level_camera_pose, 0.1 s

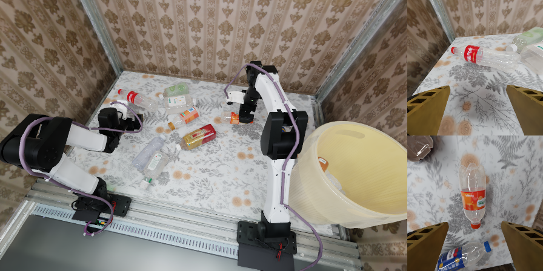R 182 651 547, -9 98 17, 16 -16 97, 89. L -350 678 546, -2 43 90, 99 10 -2, 94. Camera 751, 0 84 54, 100 0 0
R546663387491598517516484597089 L413669386498543590599510498094

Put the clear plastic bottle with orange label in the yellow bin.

R544675389491598516514485598089 L413669386498542590599510498094
